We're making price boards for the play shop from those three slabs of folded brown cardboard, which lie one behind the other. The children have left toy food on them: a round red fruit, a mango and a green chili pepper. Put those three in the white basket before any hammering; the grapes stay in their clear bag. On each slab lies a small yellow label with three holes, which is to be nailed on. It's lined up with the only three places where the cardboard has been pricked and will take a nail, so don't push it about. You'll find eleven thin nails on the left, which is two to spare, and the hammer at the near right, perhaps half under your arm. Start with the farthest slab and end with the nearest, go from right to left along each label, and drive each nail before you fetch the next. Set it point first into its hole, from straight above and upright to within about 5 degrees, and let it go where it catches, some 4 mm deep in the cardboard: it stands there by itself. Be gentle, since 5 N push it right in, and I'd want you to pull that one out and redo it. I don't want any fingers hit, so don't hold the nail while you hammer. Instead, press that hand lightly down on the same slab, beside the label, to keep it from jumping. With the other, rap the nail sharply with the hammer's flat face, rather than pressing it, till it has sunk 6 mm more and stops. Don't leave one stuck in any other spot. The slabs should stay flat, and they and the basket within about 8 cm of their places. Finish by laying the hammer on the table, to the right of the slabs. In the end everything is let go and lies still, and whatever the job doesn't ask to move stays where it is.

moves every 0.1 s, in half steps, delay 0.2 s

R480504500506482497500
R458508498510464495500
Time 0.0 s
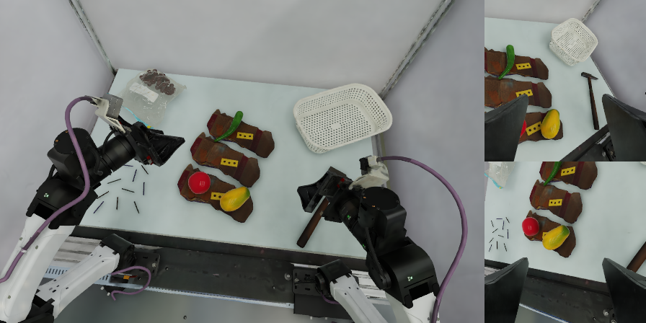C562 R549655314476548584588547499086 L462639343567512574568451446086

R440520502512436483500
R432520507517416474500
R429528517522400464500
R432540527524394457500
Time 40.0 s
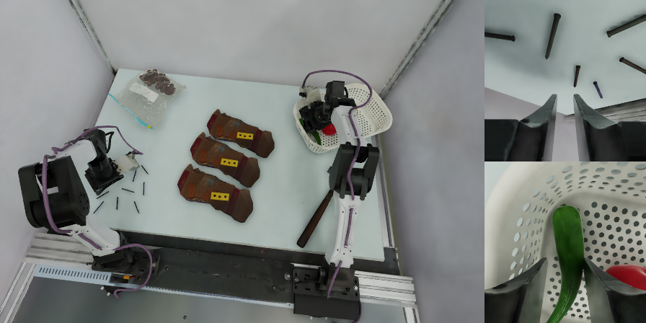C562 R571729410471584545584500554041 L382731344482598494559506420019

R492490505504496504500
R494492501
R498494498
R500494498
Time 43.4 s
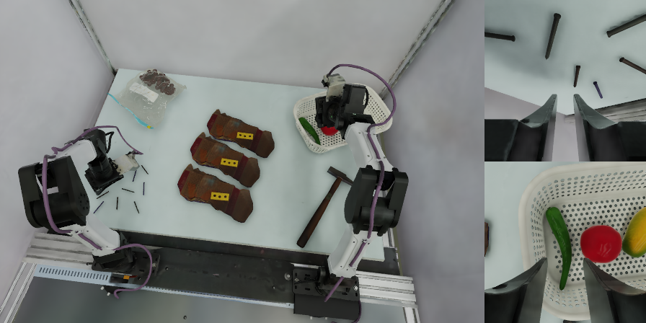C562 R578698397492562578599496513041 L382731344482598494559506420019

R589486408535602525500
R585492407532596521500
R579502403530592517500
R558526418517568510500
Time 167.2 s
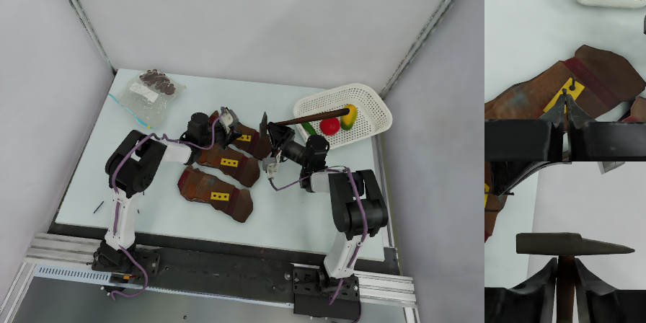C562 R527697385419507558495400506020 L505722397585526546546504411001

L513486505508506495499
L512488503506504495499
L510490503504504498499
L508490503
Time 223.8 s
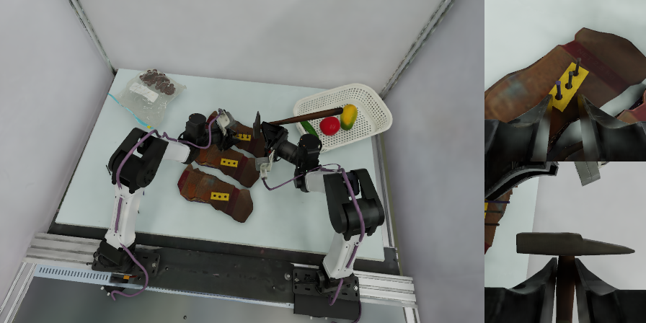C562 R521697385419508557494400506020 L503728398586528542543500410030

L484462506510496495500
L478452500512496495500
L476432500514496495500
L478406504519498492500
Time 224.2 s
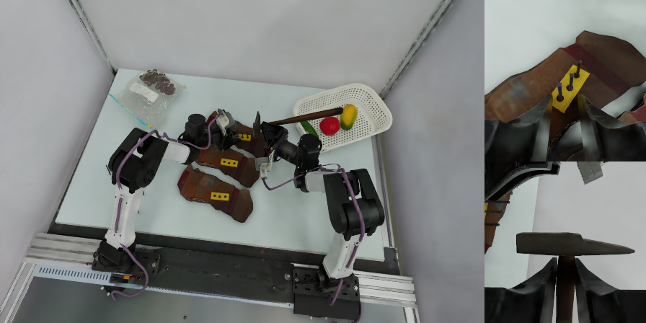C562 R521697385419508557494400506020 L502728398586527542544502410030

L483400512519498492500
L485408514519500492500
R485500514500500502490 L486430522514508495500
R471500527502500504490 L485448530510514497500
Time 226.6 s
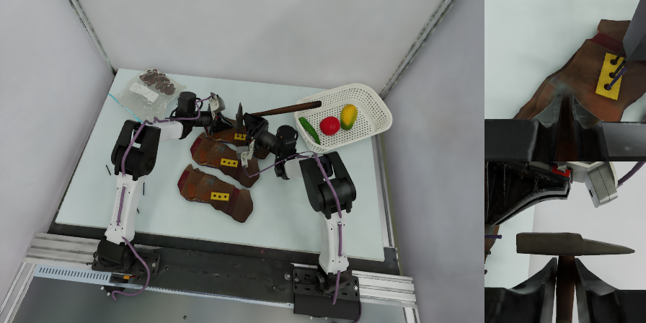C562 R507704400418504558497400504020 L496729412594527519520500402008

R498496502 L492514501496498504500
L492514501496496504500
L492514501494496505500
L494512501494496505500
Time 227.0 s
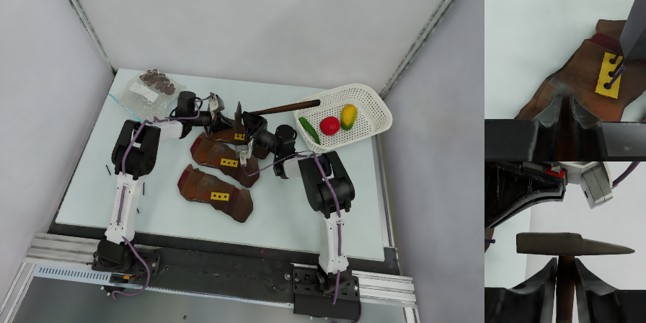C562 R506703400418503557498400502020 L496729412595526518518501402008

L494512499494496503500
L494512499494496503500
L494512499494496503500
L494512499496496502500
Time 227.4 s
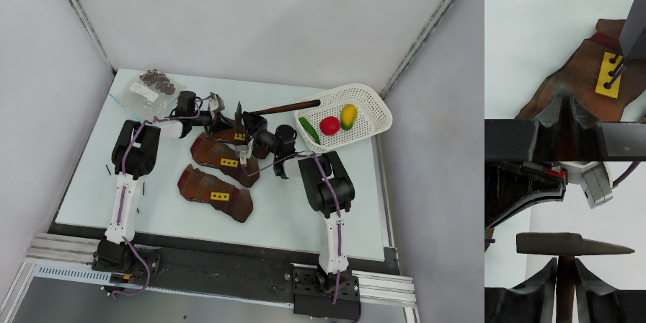C562 R506703400418503558498400502020 L496729412595527517518501402008

L494512499496496502500
L496510498496496502500
L496510498496496502500
R500468496512500503490 L496510498
R499434490525500507490 L496510498
R501400486531500509490 L496510498
R502374482533500511490 L494510501
R499458488515500505490 L496510498
R497538494496500498490 L496510498
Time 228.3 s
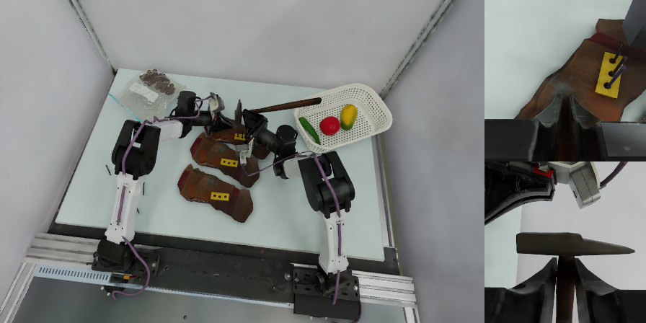C562 R506699400418498558500400496020 L496729412595527517518501402008

R497628494477500492490 L496510498
R497704494461500488490 L496510498
R497614494477500492490 L496510498
R497478494502500500490 L494510499
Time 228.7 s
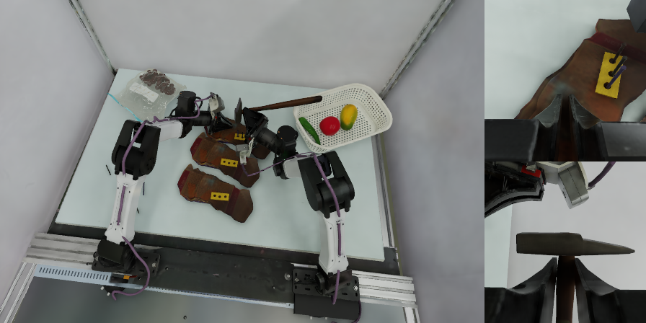C562 R506701400418496558501400495020 L496729412595527517518501402008

R497434492 L496510498
R497438492 L496510498
R497446492 L496510498
R499466492 L496510498
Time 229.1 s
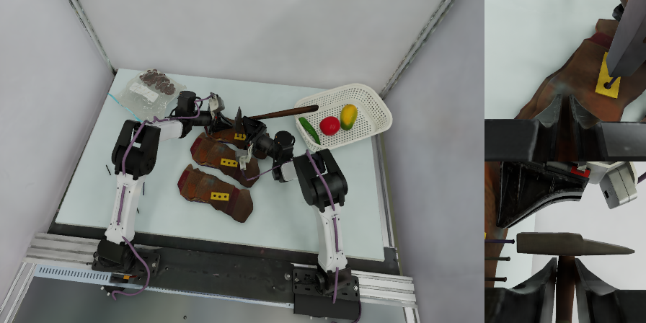C562 R506707401418499558499400498020 L496729412595527517518501402008

R499476492 L496510498
R499476492 L496510498
R499480492 L494510499
R499494494 L496510498
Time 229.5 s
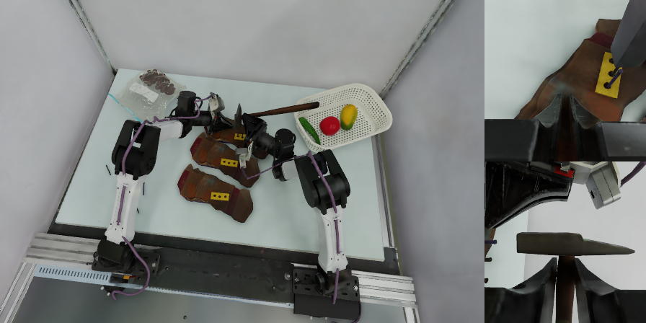C562 R506704400418499558500400497020 L496729412595527517518501402008

R502510496 L496510498
R502518498 L496510498
R502516500 L496510498
R500512502 L496510498
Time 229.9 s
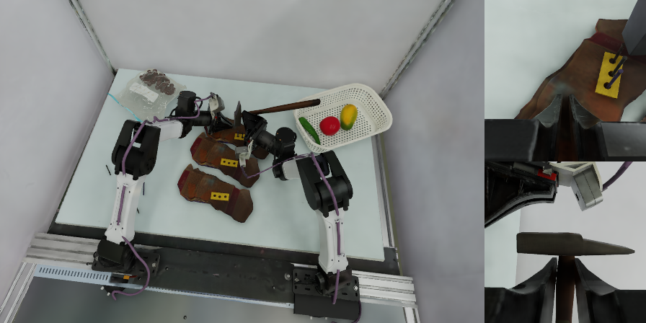C562 R505701400418498558500400496020 L496729412595527517518501402008

R500508502 L496510498
R500508502 L496510498
R500508502 L496510498
R500508502 L496510498
R500506500 L496510498
R500506502 L496510498
R500506502 L496510498
R500506502 L496510498
R500506500 L496510498
R500506502 L494510499
R500506502 L496510498
R500506500 L494510499
R500506500 L496510498
L496510498
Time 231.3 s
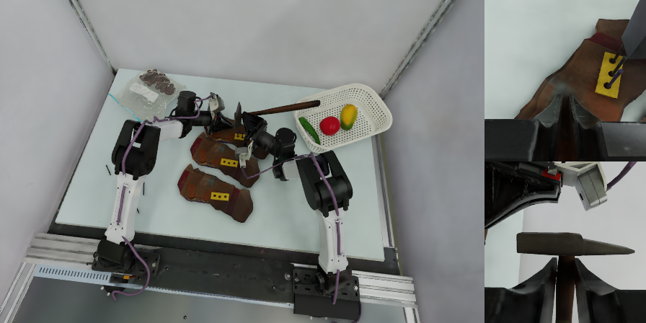C562 R505702399418498558500400497020 L496729412595527517518501402008

L496510498
L496510498
L496510498
R507490489500498500490 L501476508508500497500
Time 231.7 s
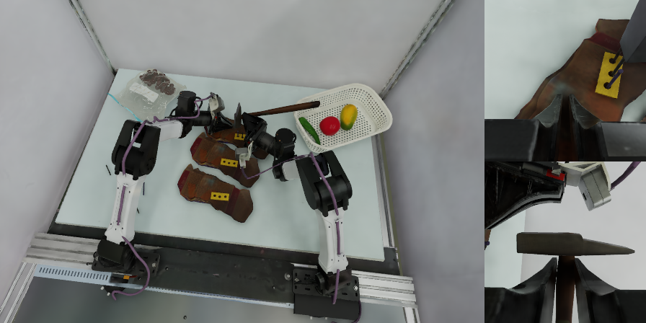C562 R505703399418499558500400497020 L496729412595527517518501402008

R514482476500494500490 L506440516519502492500
R527474451498488500490 L510402521527504489500
R535460428500480500490 L513364525537504486500
R547434411504474502490 L500350522541502488500
R553414406508470503490 L490336519545500489500
R552422396510466501490 L449348497539486504500
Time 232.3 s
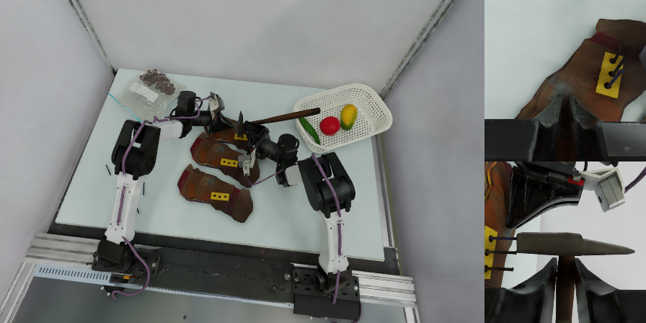C562 R510707391416504554498400505020 L495728413594527520520502402008

R547440389506462501490 L417370474528470521500
R539464391504460500490 L387400439506448542500
R534478400502458498490 L374418427491432553500
R525484415504462498490 L378426410483430554500
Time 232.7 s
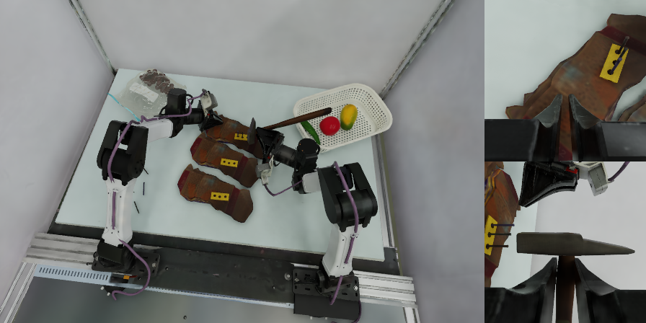C562 R518700380411503545499400504020 L484721411588535532532506405008

R520486426504468496490 L386436403477430549500
R512490438502476498490 L401450394470434539506
R507496449500482498490 L414462388463434532506
R504498463498488498490 L422468389460436524508
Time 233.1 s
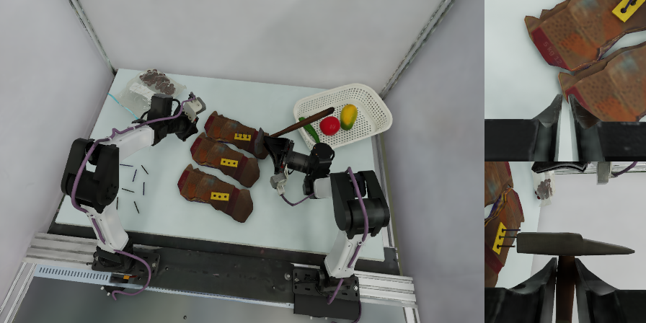C562 R523697370405502532498400502020 L460716394552568552564510424009

R505500473498492498490 L429468393460436518500
R506496479500494498490 L435470400459436512500
R506496481 L440472406458438506500
R506498481 L445474419458438500500
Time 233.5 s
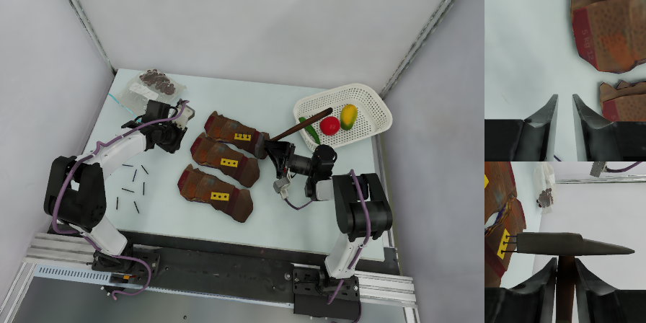C562 R523697367404502529498400502020 L445716377521587544584506446017

R506498481 L447470433462438498500
R505498485 L447472455465438494500
R501500490 L452488463465442490500
R499504494 L457508470463446488500
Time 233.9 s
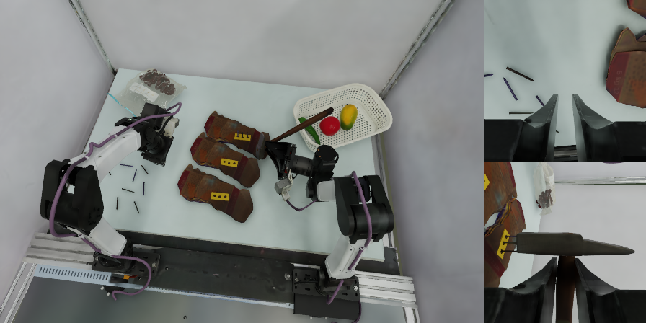C562 R524697366404502528498400501020 L435718364505597525595503469017

R500508498 L459518474465452488500
R500504500 L469520489474462487500
L476522502482472486500
L487522511493482487500
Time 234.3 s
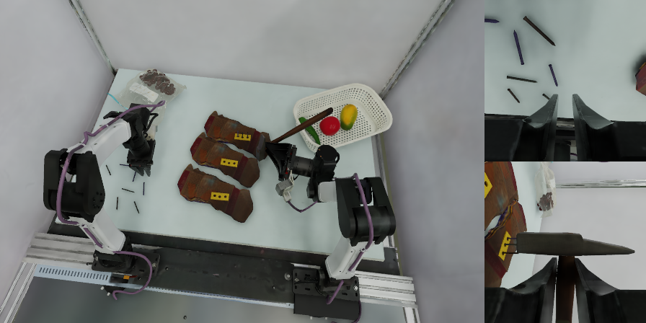C562 R524697365404503526498400502020 L422722355498600499600502497017

L496524517499488486500
L506520516501492488500
L511518513503496488500
L517516512505498487500
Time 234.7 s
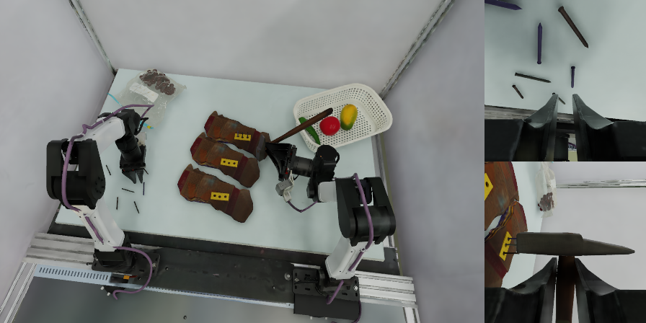C562 R524697365404503526498400503020 L415729352498599485600503509017

L521512512505498487500
L522508516509498487500
L522506522511498489500
L523502524513498489500
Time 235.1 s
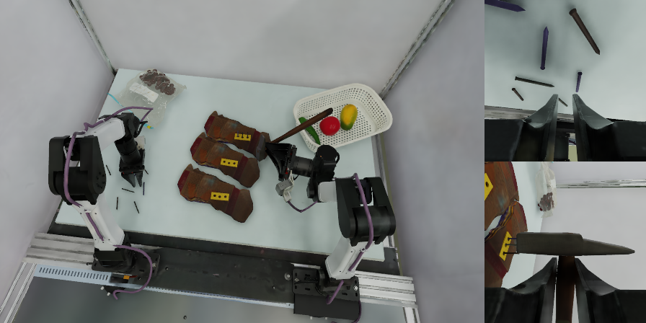C562 R524697365404503526498400503020 L414732350499598480599503510017

L525498528513498489500
L525498528515498488500
L525496528515498488500
L525496530515498488500
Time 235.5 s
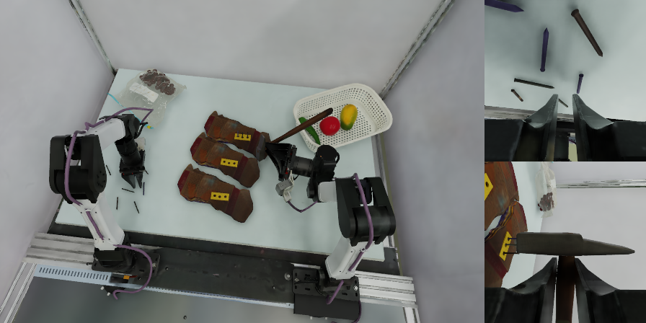C562 R524697365404503526498400503020 L414733349499598478599503510017

L523494526515498488500
L518494522511498491500
L512492517510500495500
L505490512506500497500
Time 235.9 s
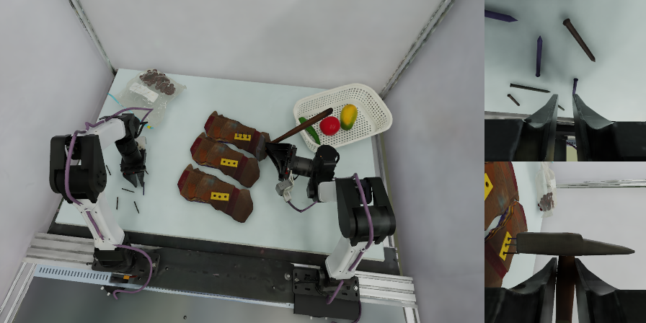C562 R524697365404503526498400503020 L416734351503598482599499511017

L503490508
L501490506
L500492504
L498494504
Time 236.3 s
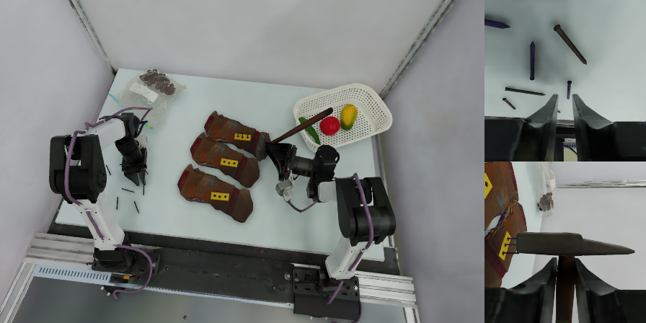C562 R524697365404503526498400502020 L416733352504599483599497511017

L500496502
hold
hold
hold
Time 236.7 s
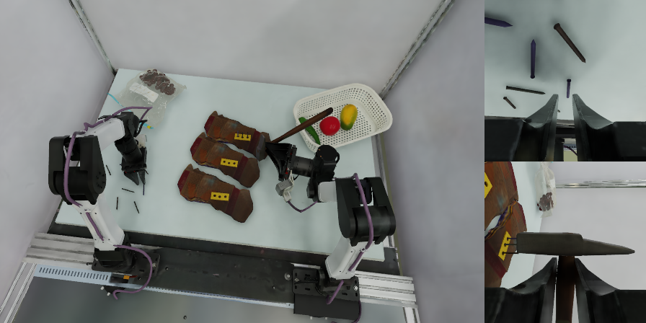C562 R524697365404503526498400502020 L416733353504599485599497511017

hold
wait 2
L504504498498502500500
L508506497498504500500
L508508497496504500500
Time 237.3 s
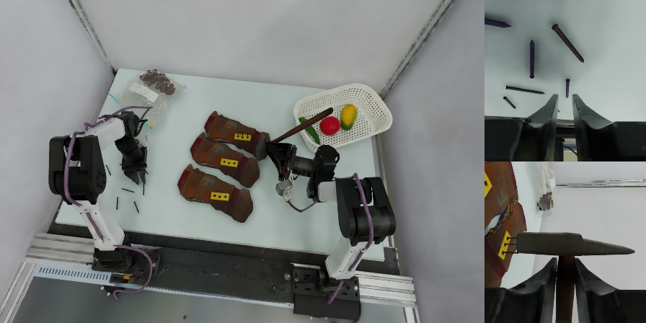C562 R524697365404503527498400502020 L417732353504599485599497511017

L506512495
L501514494494502501500
L499518492492500501500
L499520492492500501500
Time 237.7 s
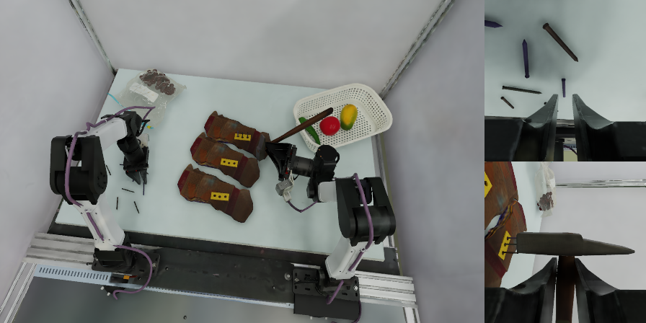C562 R524697365404503527498400502020 L418732353504599485600497509017

L499522490490500501500
L499526490488500499500
L499526488488500499500
L499526488488500499500
L499524486490500501500
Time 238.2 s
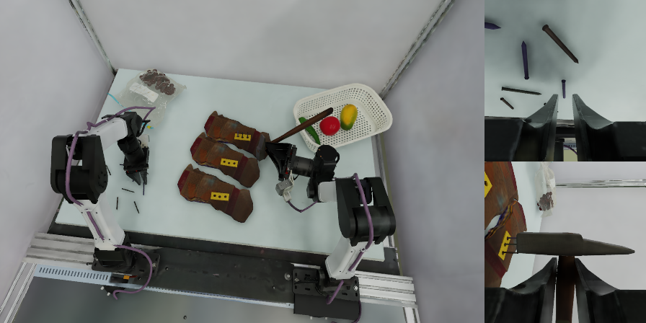C562 R524697365404503527498400502020 L418733353504599483600497509017

L499524486490500501500
L499526486488500499500
L498528484488500499500
L498530484486500499500
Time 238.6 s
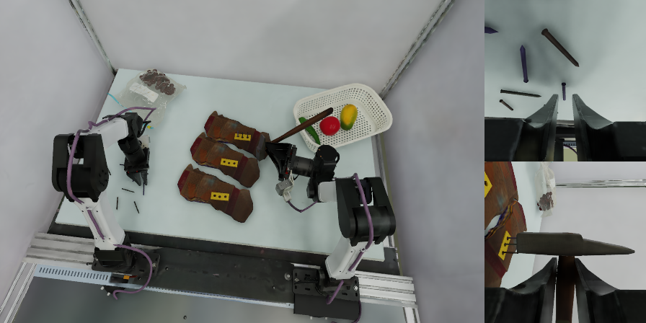C562 R524697365404503527498400502020 L418734352504598482600498509017

L498528484488500499500
L499526486488500499500
L499526486488500501500
L499526486488500501500
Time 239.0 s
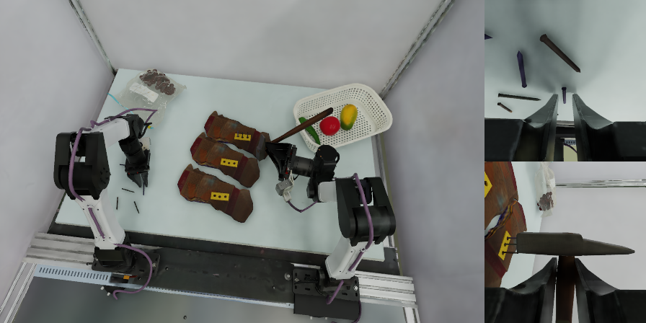C562 R524697365404503527498400502020 L418736351504598479600498509017

L498524484488500501500
L499524486490500499500
L499524486490500499500
L498526484488500499500
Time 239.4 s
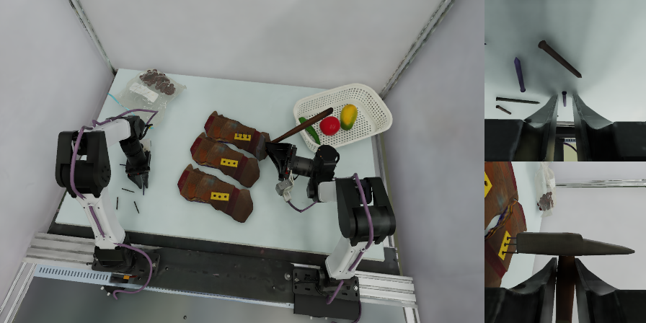C562 R524697365404503527498400502020 L418737351504597477600498509017

L498530482486500499500
L500500500500500500500
hold
hold
hold
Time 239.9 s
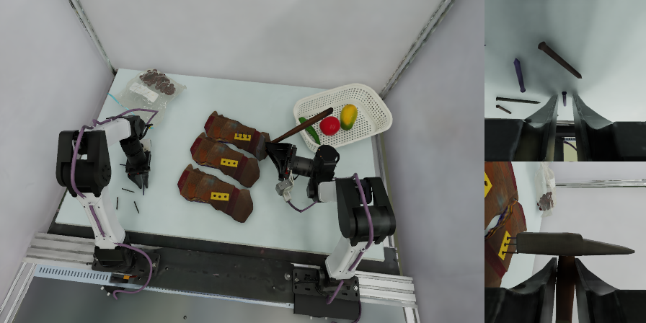C562 R524697365404503527498400502020 L418737351504597476600498509017

L500502500500500500483
L500502500500500500483
L500502498500500500490
hold
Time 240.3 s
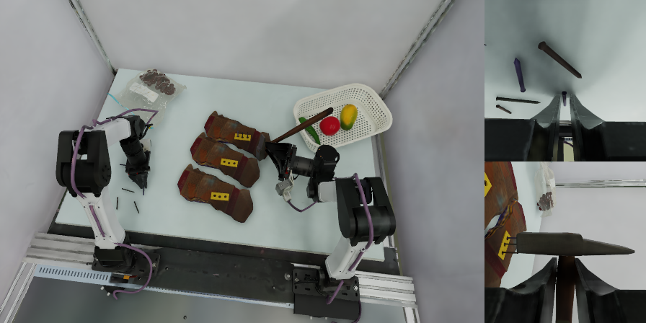C562 R524697365404503527498400502020 L418737351504597476600498509002

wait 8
L504484518514502501499
L508468537528504503499
L529440569553514503499
L550418593573522503499
